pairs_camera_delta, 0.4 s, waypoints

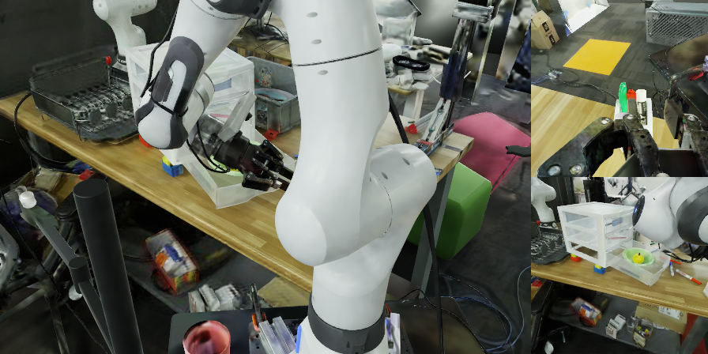R 51 7 1066, 88 47 7, -30 65 -70, 28. Camera 793, 0 -84 -54

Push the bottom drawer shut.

position x=+3 y=+9 z=+1 rotation rx=-0.1 ry=-1.7 rz=+0.7 grip=+1
